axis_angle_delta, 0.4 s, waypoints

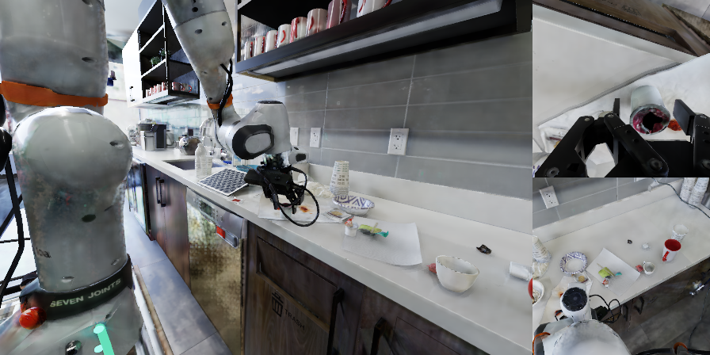R 506 53 38, 33 9 -94, -30 95 -1, 64. Camera 17 -424 289, 63 75 -21, 77 -64 3

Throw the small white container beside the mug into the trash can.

position: 0.7 0.3 0.2; rotation: 0.47 0.57 -0.67 0.6; gripper: 2.0
